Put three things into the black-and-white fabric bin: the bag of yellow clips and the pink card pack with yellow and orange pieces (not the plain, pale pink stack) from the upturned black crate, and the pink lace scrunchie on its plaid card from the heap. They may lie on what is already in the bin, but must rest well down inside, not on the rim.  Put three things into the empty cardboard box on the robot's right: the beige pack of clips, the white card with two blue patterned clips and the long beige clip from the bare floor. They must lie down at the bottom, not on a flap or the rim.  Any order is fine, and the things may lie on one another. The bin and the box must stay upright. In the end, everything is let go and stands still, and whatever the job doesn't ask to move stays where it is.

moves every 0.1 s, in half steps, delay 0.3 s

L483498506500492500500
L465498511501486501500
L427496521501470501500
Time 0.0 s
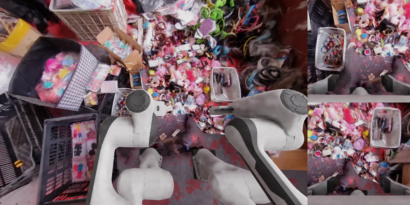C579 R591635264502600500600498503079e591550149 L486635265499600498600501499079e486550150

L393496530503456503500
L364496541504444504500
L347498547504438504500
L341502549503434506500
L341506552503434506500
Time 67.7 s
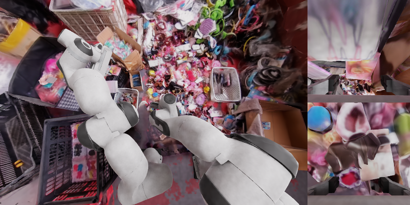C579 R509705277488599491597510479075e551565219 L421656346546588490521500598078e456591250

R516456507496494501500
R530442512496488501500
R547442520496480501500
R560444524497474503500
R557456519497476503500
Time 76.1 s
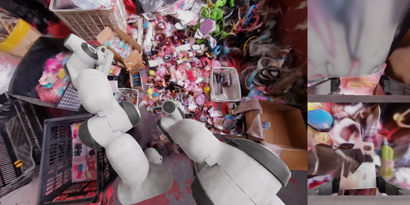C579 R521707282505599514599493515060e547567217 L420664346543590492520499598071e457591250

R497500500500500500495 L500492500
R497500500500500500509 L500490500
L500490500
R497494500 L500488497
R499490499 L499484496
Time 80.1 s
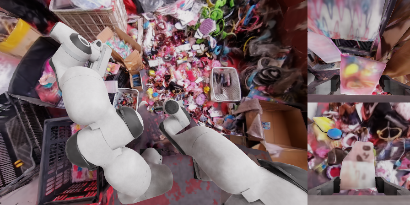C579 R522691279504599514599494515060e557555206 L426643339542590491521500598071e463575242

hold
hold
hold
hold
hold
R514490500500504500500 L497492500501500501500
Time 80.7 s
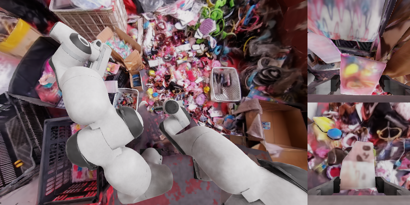C579 R522691279504599514599494515060e557555206 L426643339542590491521500598071e463575242

R528478497500510500500 L494484497
R563450486500520500500 L489470495503500506500
R591424474499530501500 L486458492503500508500
R615396458497538506500 L481440485503502514500
R628380445494544509500 L478424479503502517500
R630374434493546513500 L474410475502504521500
R629372430493548516500 L473402471503504523500
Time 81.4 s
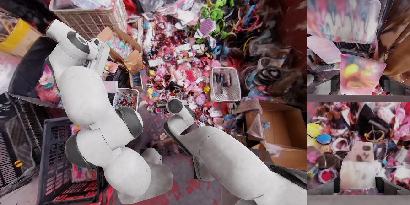C579 R534684281511598516599488501060e567552203 L424639340540591493520498598071e463574241

R629374430496548518500 L468402467502504524500
R633376434499546518500 L467406462502504524500
R636386434500546517500 L460414458500504525500
R637394435502544516500 L455420454500504525500
R640406435503544511500 L447432451500504520500
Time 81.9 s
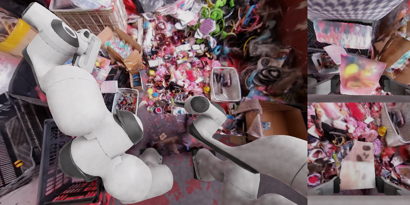C579 R558666276516598510595487473060e601546192 L417625338529596497522497598071e464570238

R645414437504544510500 L441440449500506517500
R647426437504546507500 L431452445499506510500
R650436439504546507500 L425460442497504506500
R652446441506544506500 L421472438
R653454442504544504500 L418480438
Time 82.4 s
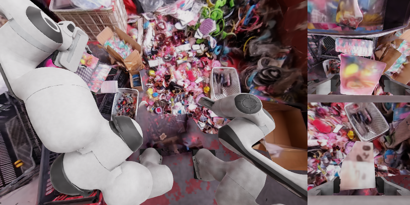C579 R587649268514599504583490445060e627554166 L406611332516599499523498597071e464565233

R653462445504542504500 L417490439
R656468448504542504500 L416498443496504501500
R659470453503542503500e455518434 L416504446496506501500
R662470456501540504500e453504457 L417506448496506501500
R665478459500540503500 L416508449496504499500
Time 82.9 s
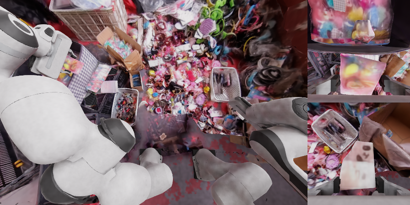C579 R622640259514599500558492419060e627563143 L389607320514599500522497597071e458566230

R666486463499540501500 L416506449
R669500469497540500500 L417508453
R671510473497540500500 L420510456
R671524479496540499500 L430518466
R671534484496542499500e489436603 L439526474
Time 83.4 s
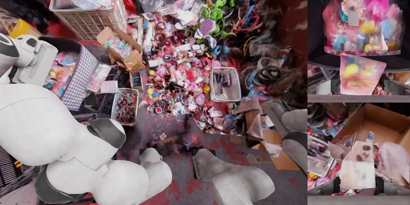C579 R653637250512599498530495405060e622564137 L372608310514599498523499597071e451569230

R665552490496542499500e495430629 L452542484
R660566496494544497500 L460554492
R636594503494534497500 L473562502
R613610509493522496500 L479566510
R574584513494510494500 L487548513
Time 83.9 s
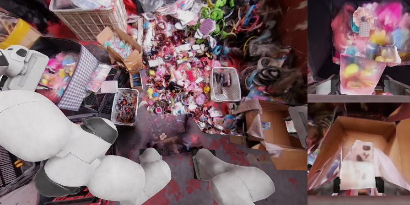C579 R681644244509600495503495400060e622559146 L361613304514599497523500597071e445574230

R551596513496502493500 L492542511504504501500
R529564514 L496526507506502500500
R524598512 L499528507506502500500
R523620511 L502530507506502500500
R521648512 L502534507506502500500
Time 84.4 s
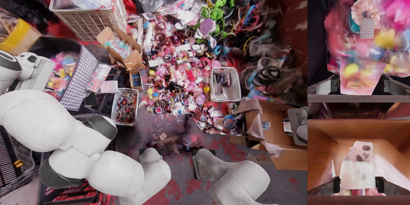C579 R699663243509599491490492401060e630555167 L358623305514599495524501597071e442578232

R513644518507498507500 L504536507
R506632523510498510500 L506536506
R505606524510500510500 L506534506
R503586525509500508500 L507532504
R500566525509498506500 L507526504
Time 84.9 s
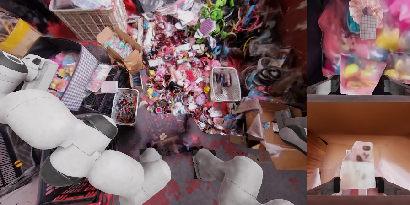C579 R704684242513598487490489401060e642561173 L357628305514599495524501597071e442579233

R498552526509498506500 L507522504
R495536523509498506500 L507514504506502500500
R493526521507498504500 L507510504506502500500
R495518520507498504518 L509506503506502500514
R492514520507498504518 L509504503504502499508
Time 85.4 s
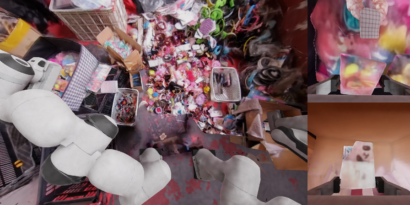C579 R705697242511599488489490401060e651570173 L357633305514599495524501597071e443579233

R490514519507498504512 L509504503504502499506
R490514519507498504500 L507502501
R490514516507498504500 L507498498
R493510510 L507496498
R499506504 L506494497
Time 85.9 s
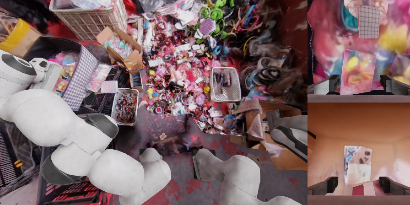C579 R705698243511599490490491401079e653572173 L357634306514599496524500597076e443578233

L504494499
hold
R503496497
R500496497
R500498497 L499504501
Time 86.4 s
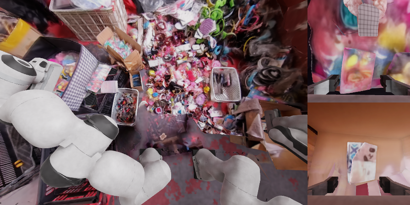C579 R704699245509599492490493401079e654573172 L358633306514599497524499597076e444577233

R499498496
R499498496
R499498496
R497498497
R499498499
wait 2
R496478499 L499490499
R493458499 L499480499
R490426499 L501462496
R483402495 L504444493
R476372491493502502500 L511428486
R467354488490502502500 L518418478
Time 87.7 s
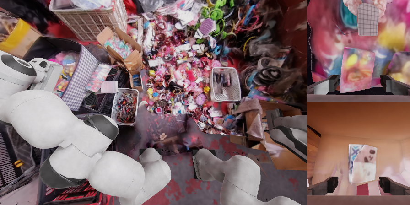C579 R705696246510599495491496401079e651571171 L358633306514599498525499597076e444576232

R462342485489500500500 L524416470
R457340484487500499500 L528418463
R459360480487500499500 L528430463493498499500
R461382479487500499500 L528440463493498499500
R469420481489500500500 L525458466491498497500
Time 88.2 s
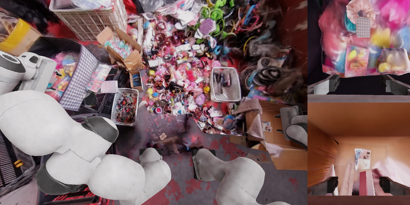C579 R703669248509600497491498400079e638560168 L360620305513599501526496597076e446573230

R474448483492502503500 L524472470491496497500
R480476486493502504500 L518484473490496499500
R484492490494502506500 L515492476490496499500
R484500493496502507500 L512494479490496499500
R484502496496502507500 L512494479490496499500
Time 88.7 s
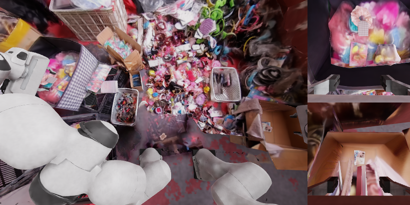C579 R699651247512599494491495401079e624551167 L362612303514599502526495596076e447569227

R486502497497502506500 L510494479490496499500
R487500499497500506500 L510494479490496499500
R490500499 L508492483492496500500
R494500500 L507494490
L506496494
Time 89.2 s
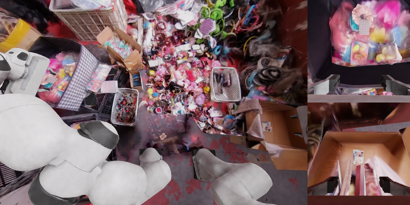C579 R698651246510599493490494401079e623551167 L363613302514599500526497597076e448569227

hold
hold
hold
hold
hold
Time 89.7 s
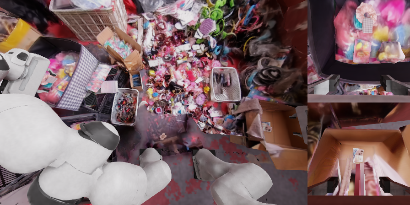C579 R697651246509599492491493401079e622551167 L364612300514599497524499597076e449568227

hold
hold
hold
hold
hold
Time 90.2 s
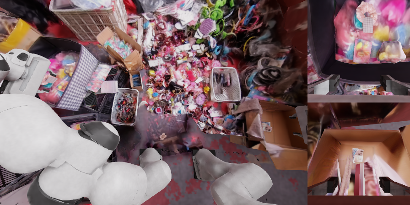C579 R697651246509599492491493401079e622551167 L364612300514599497524499597076e449568227

hold
hold
hold
hold
hold
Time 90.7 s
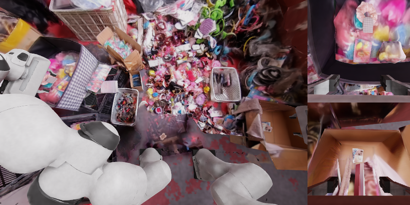C579 R697651246509599492491493401079e622551167 L364612300514599497524499597076e449568227

hold
hold
hold
hold
hold
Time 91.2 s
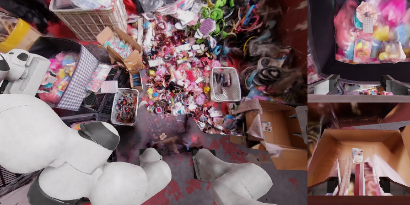C579 R697651246509599492491493401079e622551167 L364612300514599497524499597076e449568227

done
